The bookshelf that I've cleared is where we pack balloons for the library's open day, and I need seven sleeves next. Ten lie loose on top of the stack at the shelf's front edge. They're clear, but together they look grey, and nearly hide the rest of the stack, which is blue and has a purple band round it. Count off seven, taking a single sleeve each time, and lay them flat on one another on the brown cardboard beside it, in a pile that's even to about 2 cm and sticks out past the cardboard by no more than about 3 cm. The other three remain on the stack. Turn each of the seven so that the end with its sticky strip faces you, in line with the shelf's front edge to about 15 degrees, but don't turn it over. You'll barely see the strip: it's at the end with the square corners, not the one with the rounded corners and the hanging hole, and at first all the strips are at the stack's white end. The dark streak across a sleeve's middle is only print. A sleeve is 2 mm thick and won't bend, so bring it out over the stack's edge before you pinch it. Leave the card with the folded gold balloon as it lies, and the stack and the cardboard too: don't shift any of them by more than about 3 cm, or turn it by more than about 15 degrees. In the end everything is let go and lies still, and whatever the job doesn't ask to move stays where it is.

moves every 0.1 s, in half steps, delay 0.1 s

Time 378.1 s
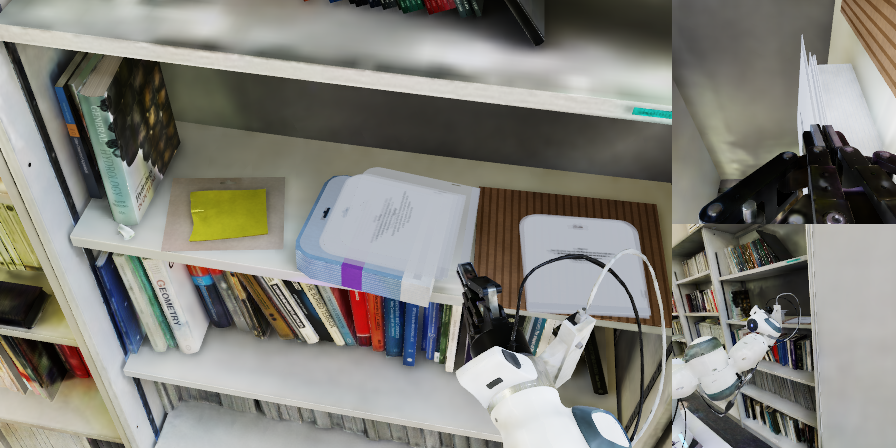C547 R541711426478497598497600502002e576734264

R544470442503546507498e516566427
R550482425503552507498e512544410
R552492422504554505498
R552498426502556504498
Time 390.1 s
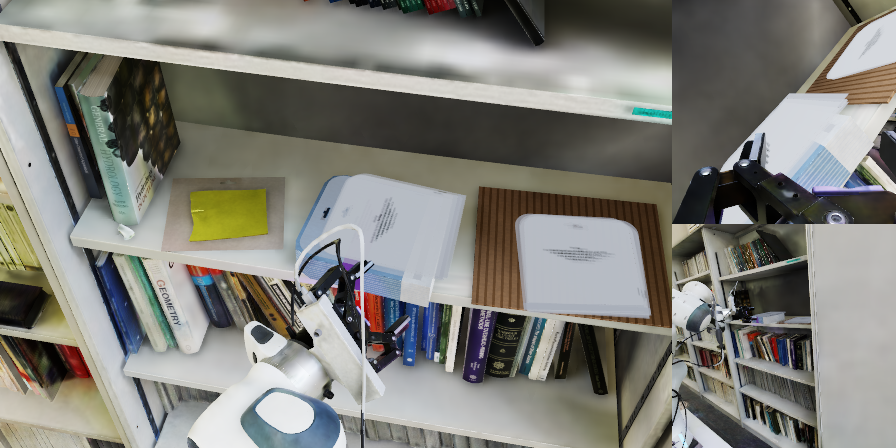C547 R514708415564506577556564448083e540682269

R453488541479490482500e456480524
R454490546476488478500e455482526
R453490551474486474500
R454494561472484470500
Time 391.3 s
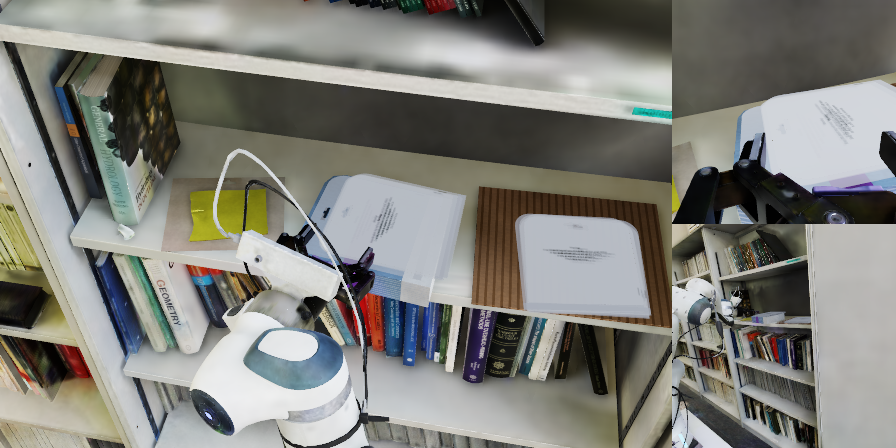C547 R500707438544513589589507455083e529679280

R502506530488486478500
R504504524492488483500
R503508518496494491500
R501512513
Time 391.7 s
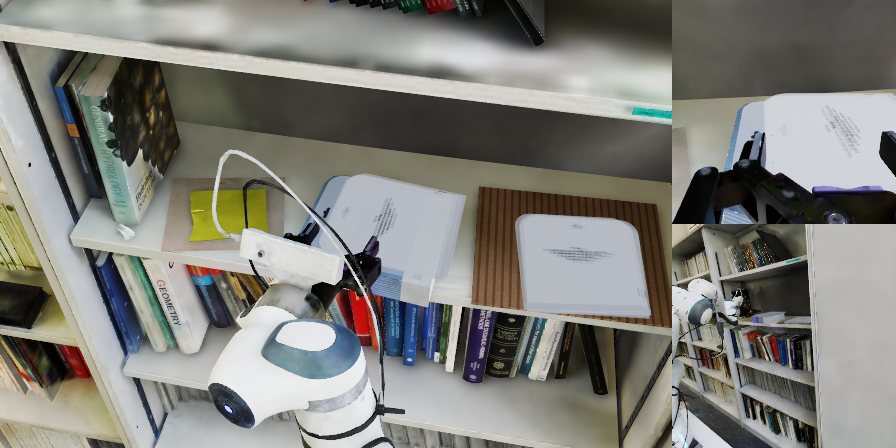C547 R501708442539514591592494461083e529680281

R497512508
R496514507
R498514503
R500514504
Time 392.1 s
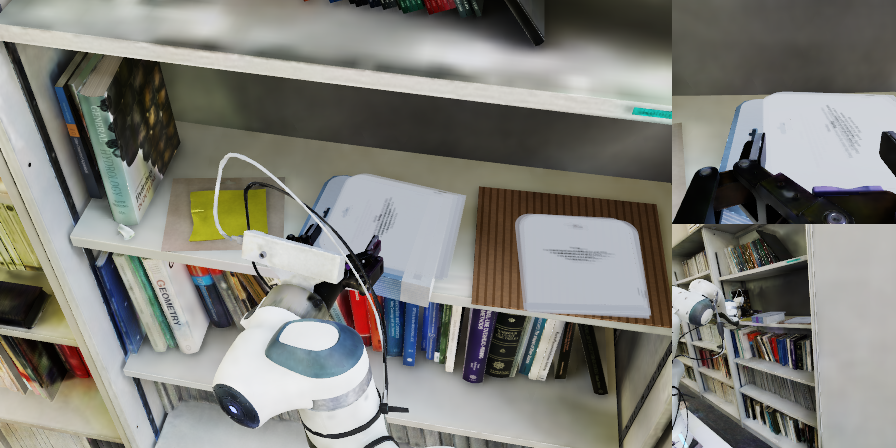C547 R502709443539514591592492462083e529680282

R499516502
R496514502
R494514501
R494512501
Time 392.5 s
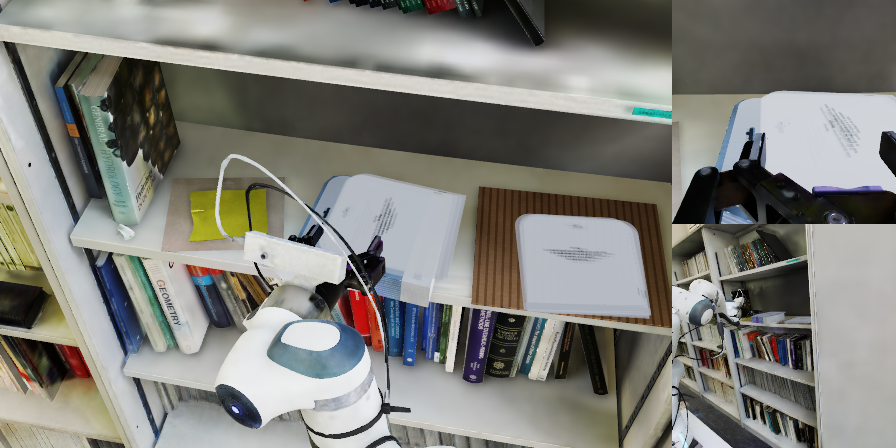C547 R503709443539513591592491462083e530680282

R494512501
R494512501
R494512501
R494512501
R497510501
R498508499
R500504500
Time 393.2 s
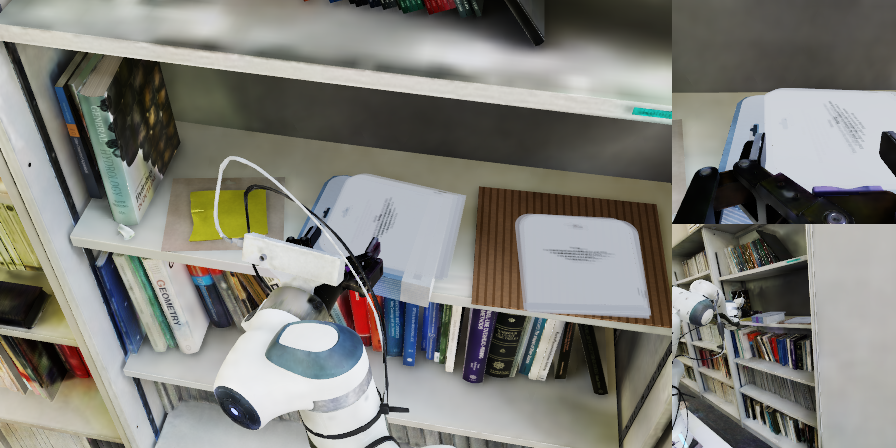C547 R502711443539514591592492462083e530681282

hold
hold
hold
hold
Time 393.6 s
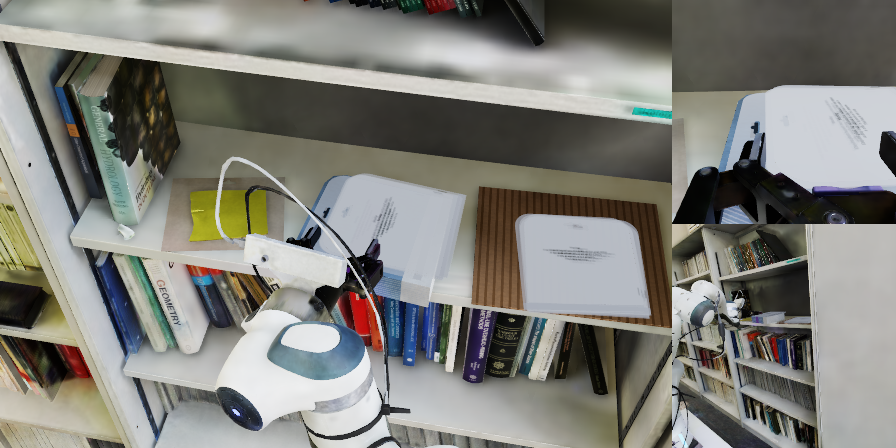C547 R502711443538514591592494462083e530681283

hold
hold
hold
hold
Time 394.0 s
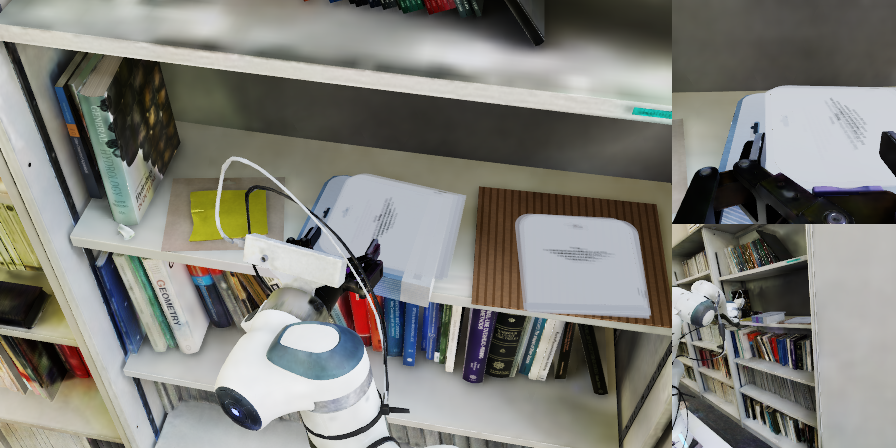C547 R502711443538514591592494462083e530681283

hold
hold
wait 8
R503500499498500499460
R503500499498500499460
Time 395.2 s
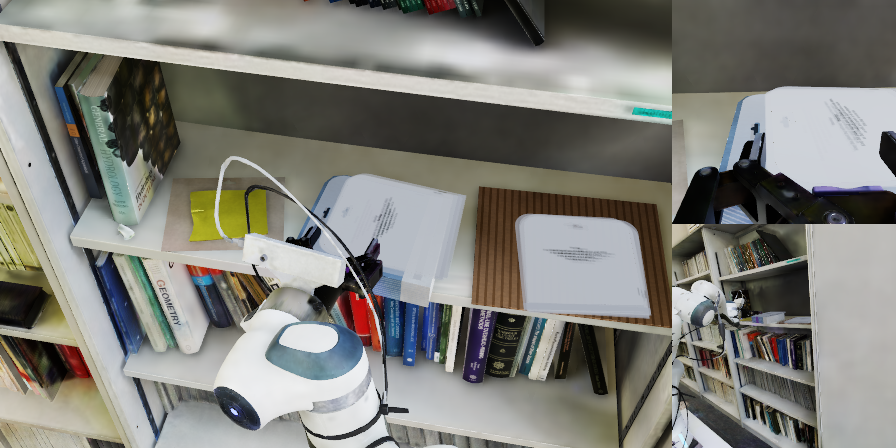C547 R502711443539514591592494462082e530681283

R503500499498500499460
R503500499498500499463
R503500499498500499472
R503500499498500499481
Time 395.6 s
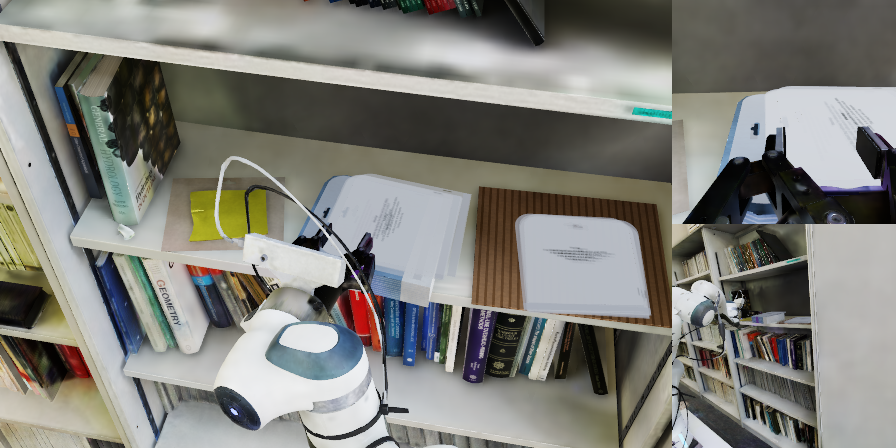C547 R502711443539514591592494462050e530681283

R501500498498500499490
hold
hold
hold
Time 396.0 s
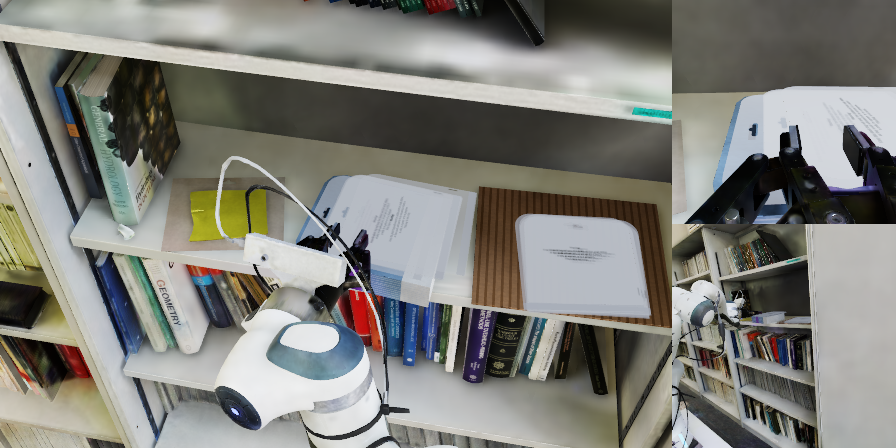C547 R502711443539514591592493462035e530681283

hold
hold
hold
hold
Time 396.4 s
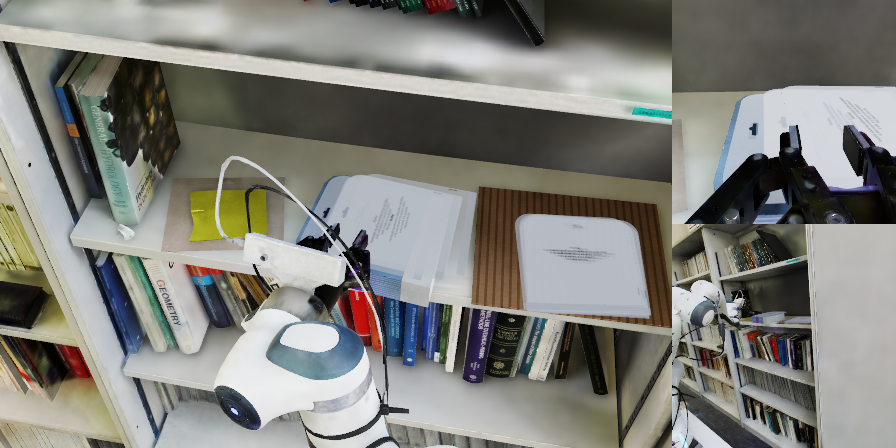C547 R502711443539514591592493462035e530681282

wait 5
R492486483500498500510
R485470467500498500510
R486468444508494514508
R491476428513492527500
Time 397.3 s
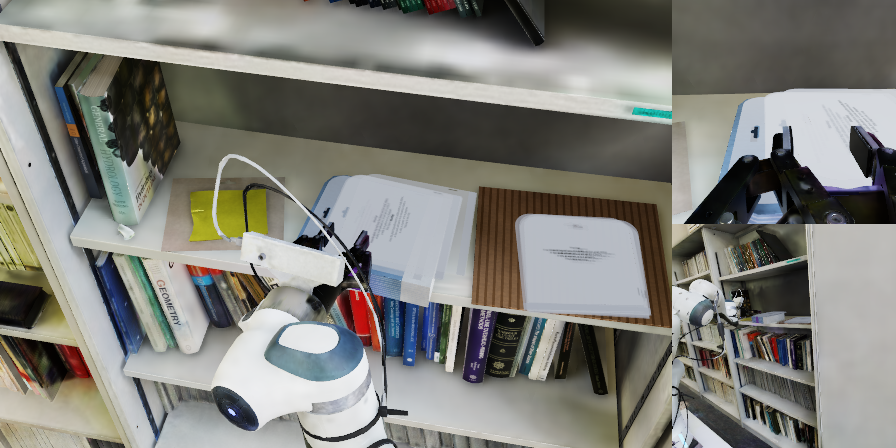C547 R501708441538514591592494462045e531681280

R508494420519488541500
R523506415521486549500
R540512419522484554500
R549512420523482557500
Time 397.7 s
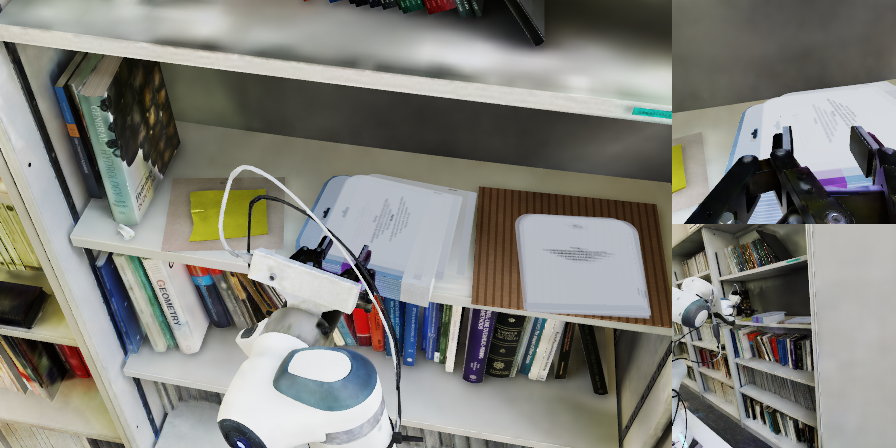C547 R502705430533513593593511465045e537681270

R557514422522480559495
R560516424522478559495
R563518431521478561500
R563518434520478562500
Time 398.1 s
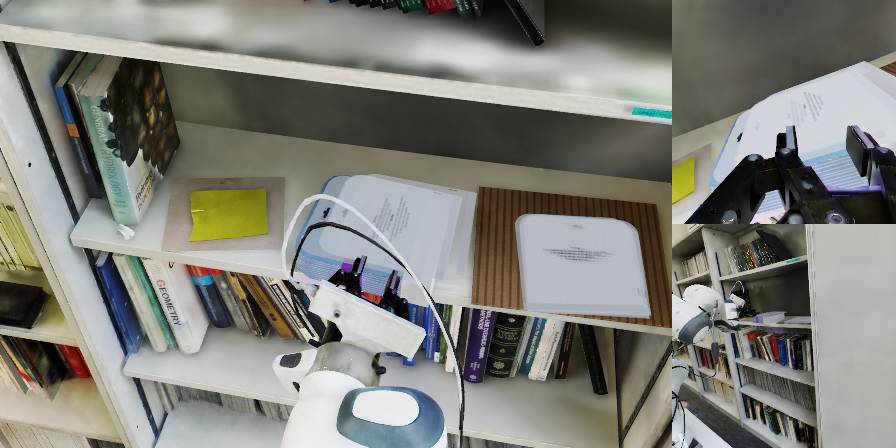C547 R512706421524511597589537474040e552690258

R563520443518478561500
R563526453516478560500
R563530464514478561500
R559532474512478562500
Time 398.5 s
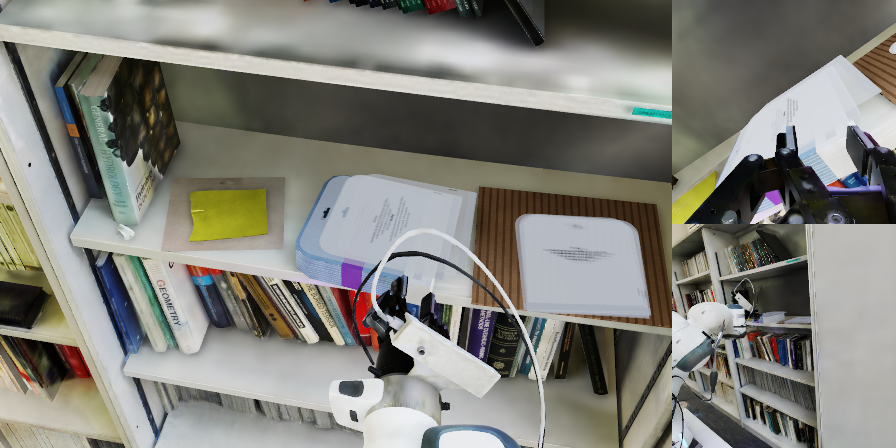C547 R524707412513509599578561485040e565705247

R553532484511478561500
R551528494509478560500
R547526508509478560500
R541526517506478561500
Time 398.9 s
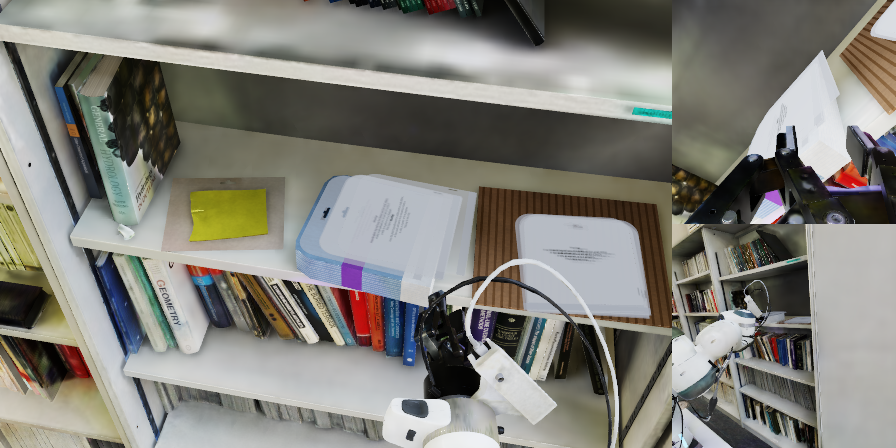C547 R534710408501506600559581494040e572720243

R531526529504478562500
R521526537501478562500
R509524549497476560500e512536562
R502522553497476560500e508520569
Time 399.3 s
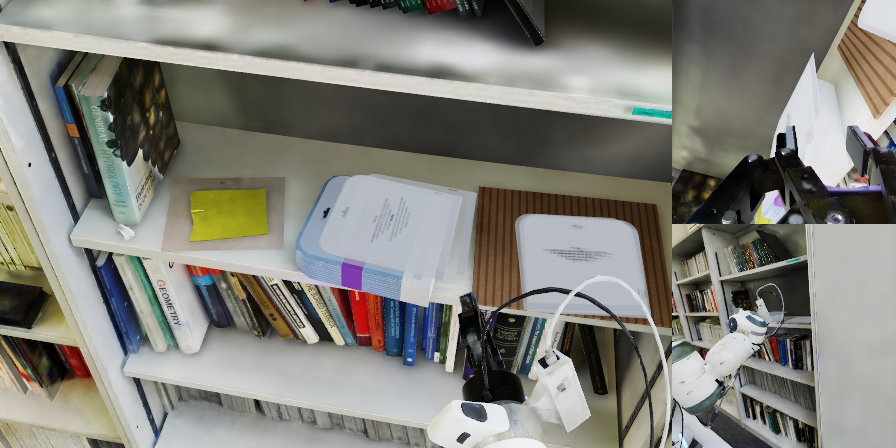C547 R542711409491502600535594501040e576730244

R495522556494476558500
R492520557492478557500
R487520558493484541500
R482520558494490525500
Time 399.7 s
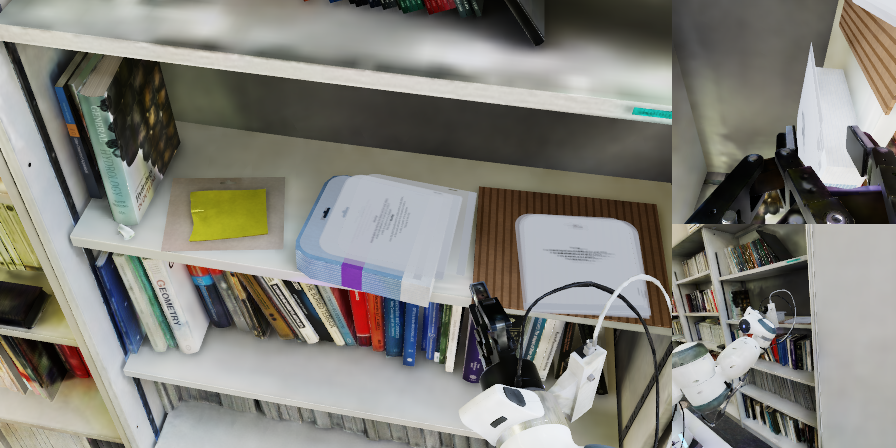C547 R544711414481499598508600503040e577733251

R478520550494494513500
R477520544496494507493
R480522539495496504493
R483524539495496504494
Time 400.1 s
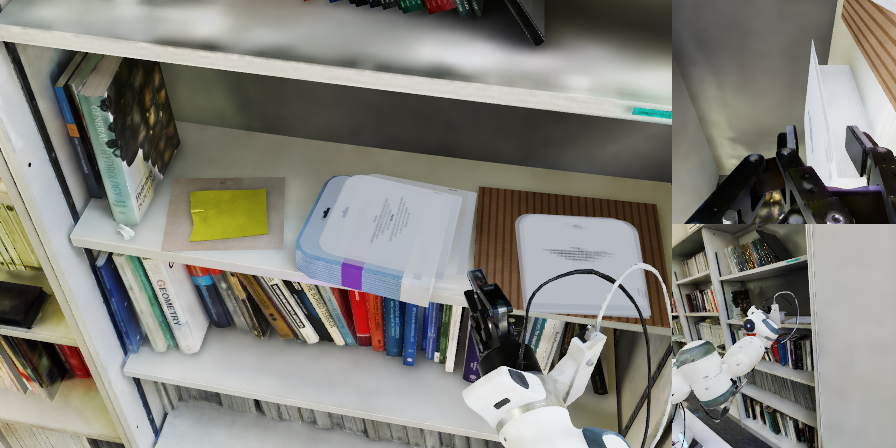C547 R543711419479498598501600503036e577734257

R483524534493496503500
R481524533493496503490
R480524535493496503490
R480526535494496501492
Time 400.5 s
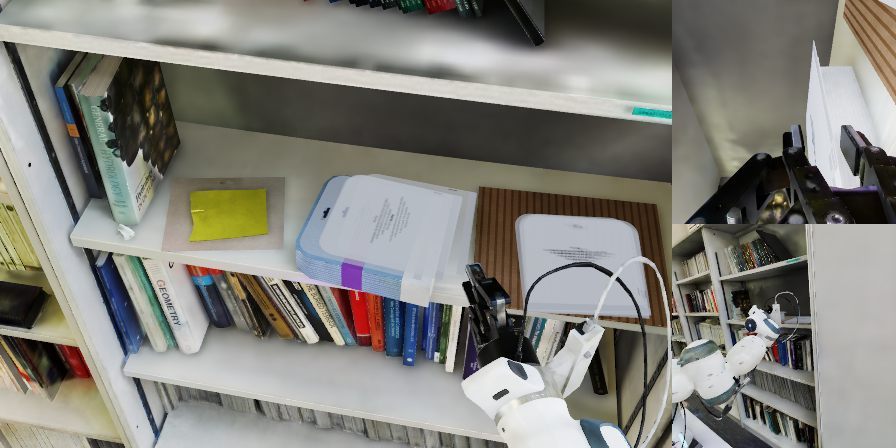C547 R542711422478497598500600503027e576734260

R481526530494498501500
R482526524496498500500
R483526520496498500500e493478519
R485526516494498498500e492478516
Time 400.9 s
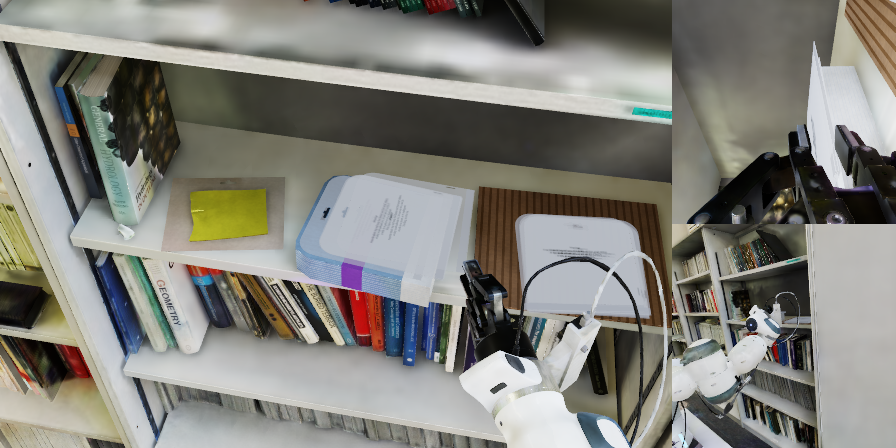C547 R542710424478497598499600503022e576734262

R485526516494498498500
R483526515494498498500
R484522514
R488514511
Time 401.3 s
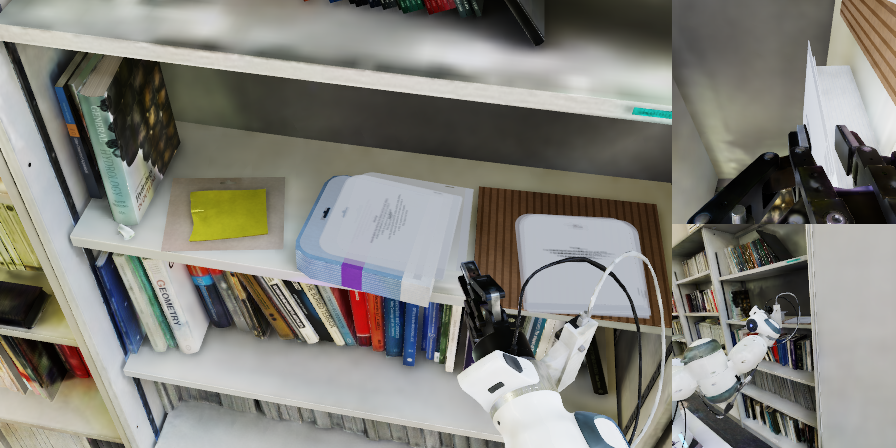C547 R541712425478499598499600501022e576734263

R494506506
hold
R504500498
R504500498
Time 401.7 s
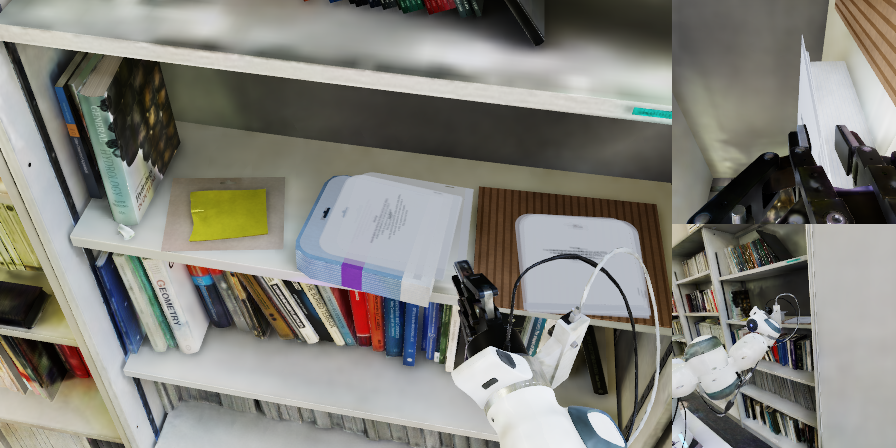C547 R539714426477500597500600500022e575732264

R502502497
R502502497
R500502496
R500502496
R500500496
R500500496
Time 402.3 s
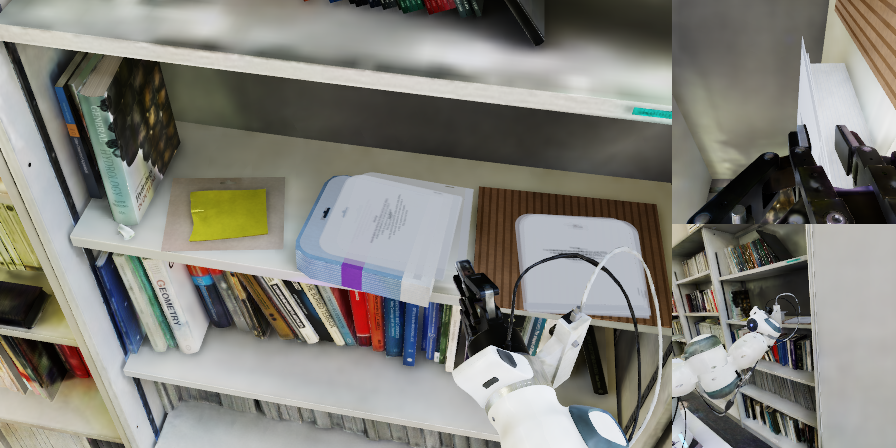C547 R540714426478500597500600500022e575731264

hold
hold
R497502498
R497502498
hold
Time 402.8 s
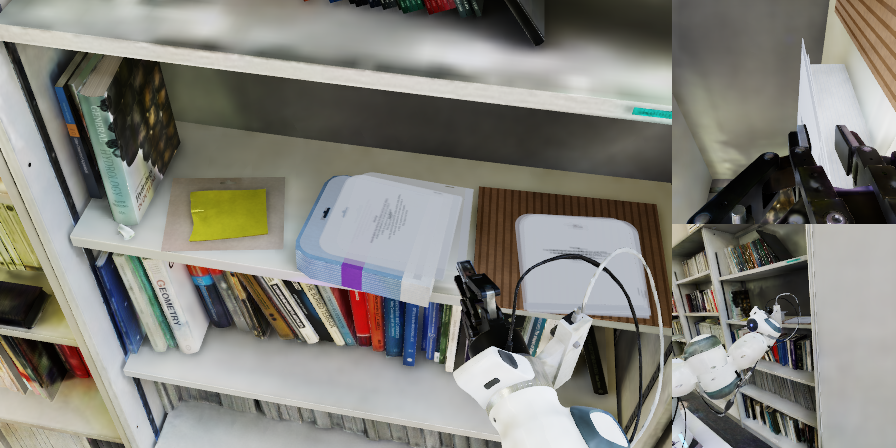C547 R540714426478500597500600500022e575731264

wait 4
R500500507
R501500513
R502500515
R502500515
R502498515
R502496515502500501477
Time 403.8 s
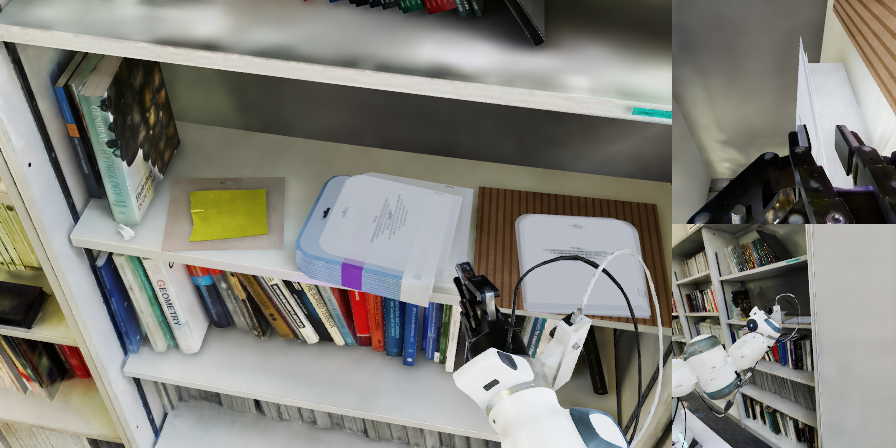C547 R540714426478500597500600500022e575731264

R500496514502500501477
R500496514502500501479
R500496514502500501488e496498517
R500496514e498496515
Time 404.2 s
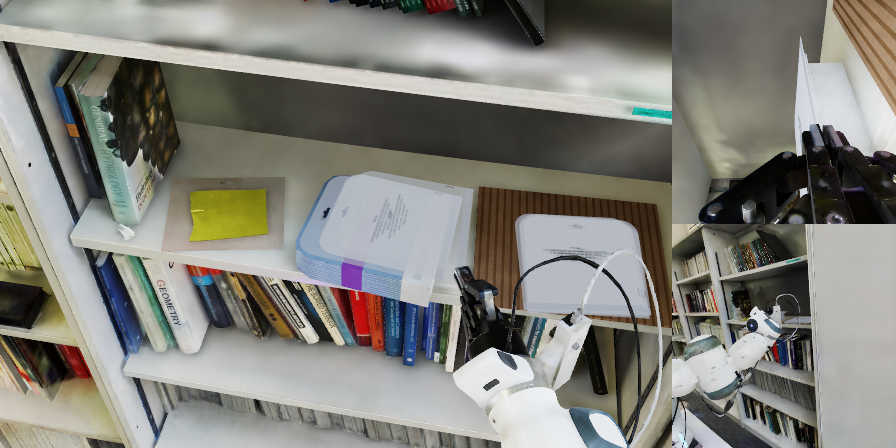C547 R540714426477500597500600500002e575731264

R501496513
R501496506
hold
hold
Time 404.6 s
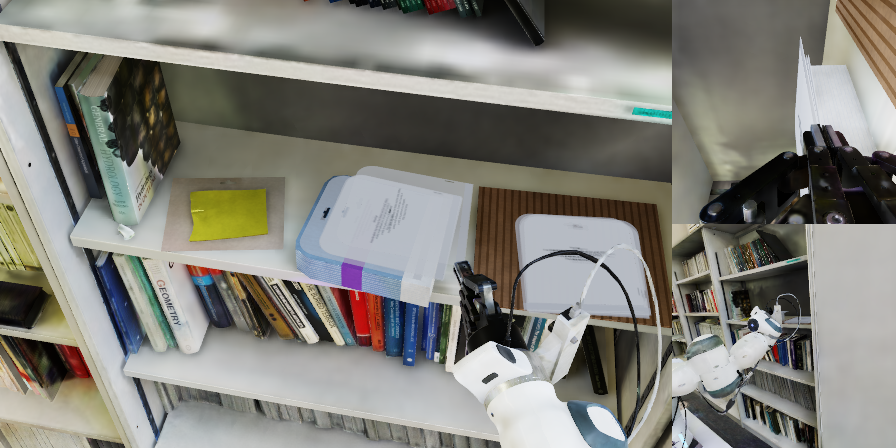C547 R540714428478500597499600500001e575732266

R500500496
R500502496
hold
hold
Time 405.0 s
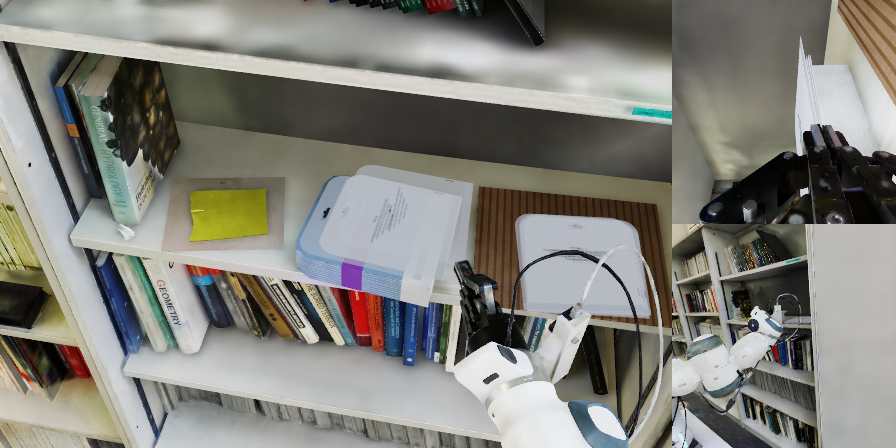C547 R540713428477499597499600501001e575732266

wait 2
R502482494503500507499
R501462491508500514499
R517454473507516512499
R532452454506534509499
R549466438506548506499
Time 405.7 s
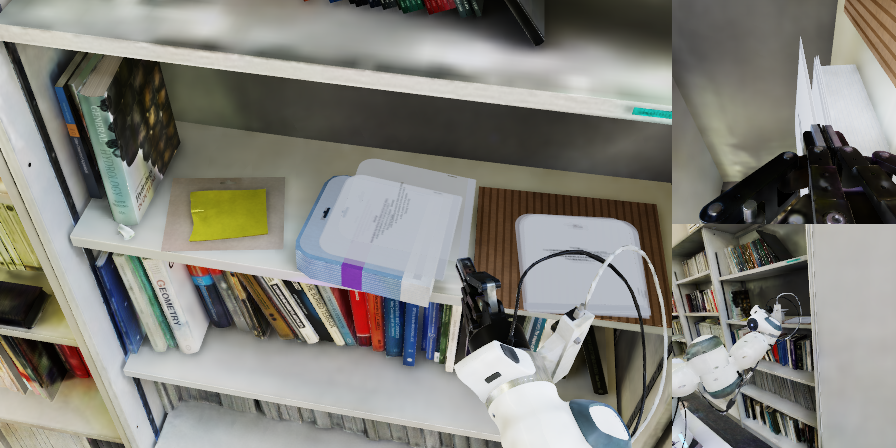C547 R541710427481497598497600502001e575733265

R553478425507554507499e516570411
R557488422507556507499e511544412
R557492425506558506499
R554488434504558505499
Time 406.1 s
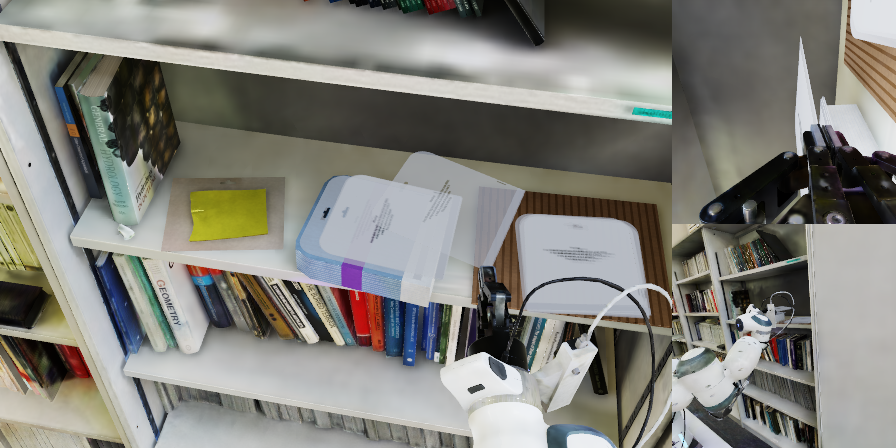C547 R549708421507496600497600505001e577739256

R546486442504558505499e492460445
R543486451503558502499e488434464
R542488460502560501499
R539488468501560498499
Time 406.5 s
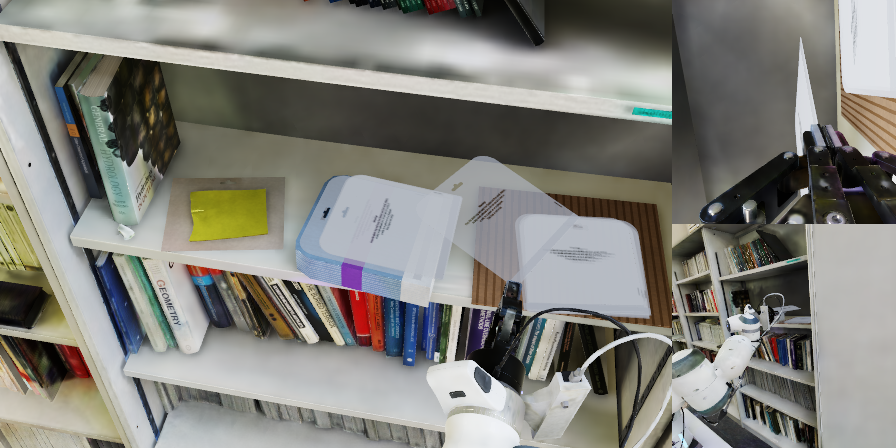C547 R557708414534495594496600506001e577735249

R536486473502562497499e466376516
R529490481502560497499e456366536
R525492487500562496499
R519504493499558494499
